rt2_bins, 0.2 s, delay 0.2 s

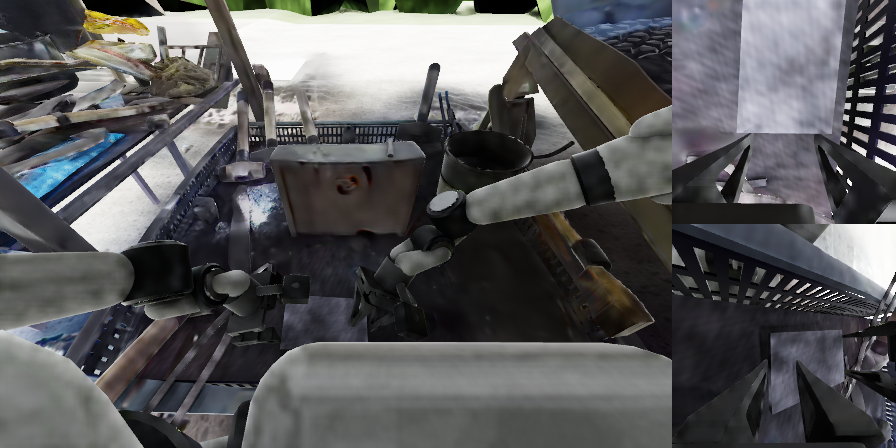R 234 15 529, -45 47 -76, 8 86 50, 34. L 244 178 516, -1 -34 -94, -100 -3 2, 73. Base. Camera 66 60 977, 68 1 -73, 1 -100 -1

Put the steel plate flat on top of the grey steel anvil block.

0 141 129 151 128 126 126 165 143 129 152 128 128 125 49 128 128 128
